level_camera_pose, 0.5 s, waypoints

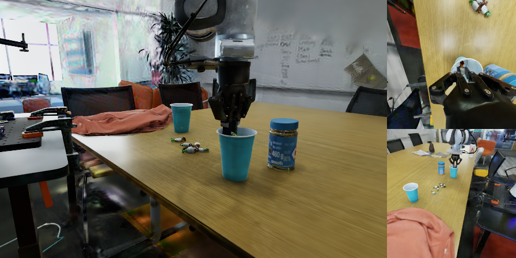R 88 148 596, -3 100 -2, 76 3 65, 18. Camera 267, 0 23 97, 100 0 0
R522537399497600498576503565018

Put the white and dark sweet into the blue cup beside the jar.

R526543400500600499576500565033
